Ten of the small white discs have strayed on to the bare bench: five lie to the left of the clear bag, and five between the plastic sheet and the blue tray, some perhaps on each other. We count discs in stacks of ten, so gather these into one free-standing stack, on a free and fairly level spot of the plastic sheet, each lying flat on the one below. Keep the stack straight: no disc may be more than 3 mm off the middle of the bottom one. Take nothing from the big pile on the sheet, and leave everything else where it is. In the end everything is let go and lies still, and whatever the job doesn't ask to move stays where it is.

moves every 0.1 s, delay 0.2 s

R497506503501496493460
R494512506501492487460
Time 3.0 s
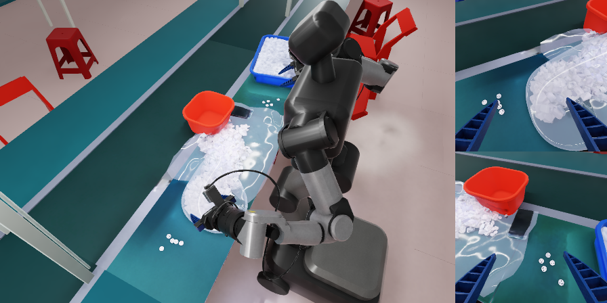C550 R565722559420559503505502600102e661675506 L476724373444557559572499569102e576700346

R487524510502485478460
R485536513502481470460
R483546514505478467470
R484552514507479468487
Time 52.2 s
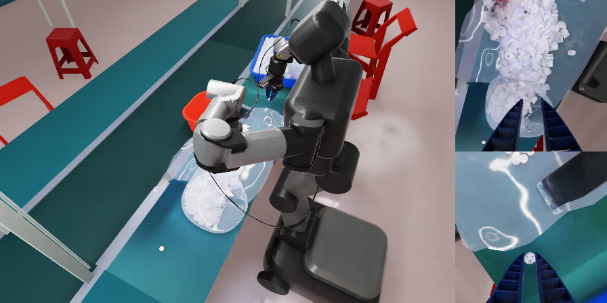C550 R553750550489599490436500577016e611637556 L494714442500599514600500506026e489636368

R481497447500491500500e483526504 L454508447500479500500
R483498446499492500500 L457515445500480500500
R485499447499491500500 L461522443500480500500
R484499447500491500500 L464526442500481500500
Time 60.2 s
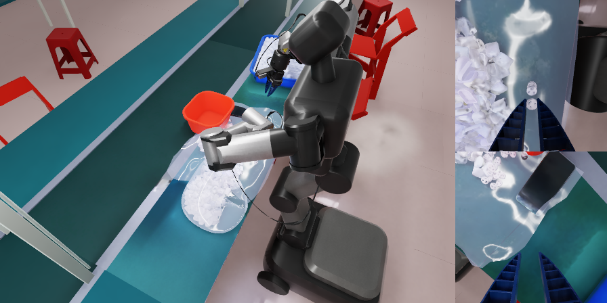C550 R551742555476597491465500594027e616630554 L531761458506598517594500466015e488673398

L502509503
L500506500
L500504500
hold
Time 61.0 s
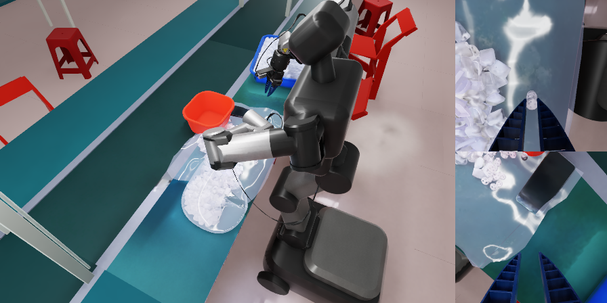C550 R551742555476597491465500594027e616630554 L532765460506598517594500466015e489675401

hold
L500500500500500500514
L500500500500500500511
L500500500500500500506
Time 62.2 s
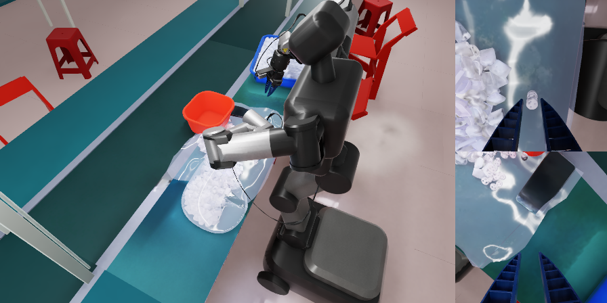C550 R551742555476597491465500594027e616630554 L532764460506598516594500466026e488674400

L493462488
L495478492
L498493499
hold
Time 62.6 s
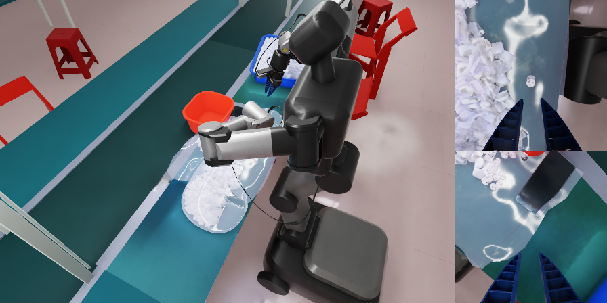C550 R551742555476597491465500594027e616630554 L531751456506598516594500466026e486666397

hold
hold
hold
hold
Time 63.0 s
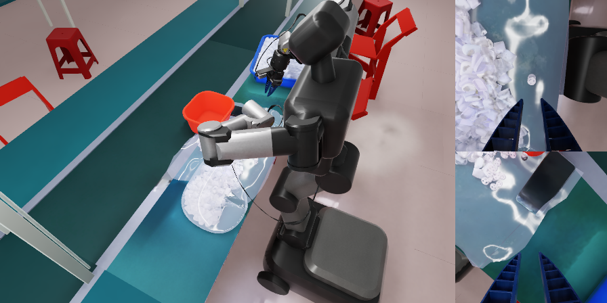C550 R551742555476597491465500594027e616630554 L531750456506598517594500466026e485665397

hold
hold
hold
hold
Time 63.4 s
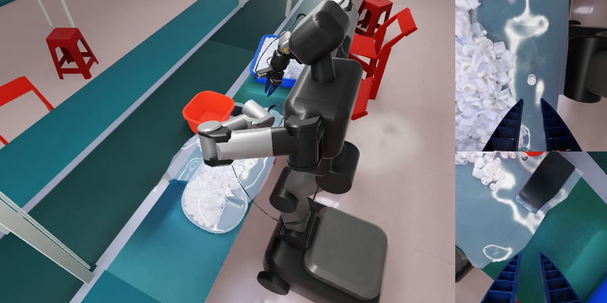C550 R551742555476597491465500594027e616630554 L531750456506598517594500466026e485665397

hold
hold
hold
hold
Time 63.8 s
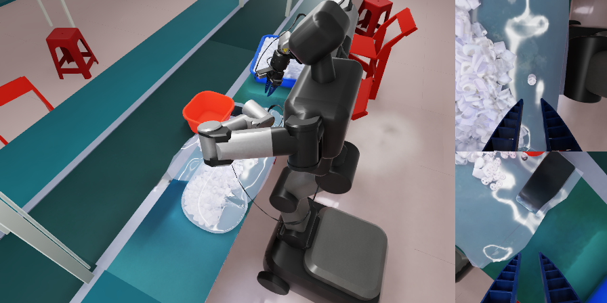C550 R551742555476597491465500594027e616630554 L531750456506598517594500466026e485665397

done
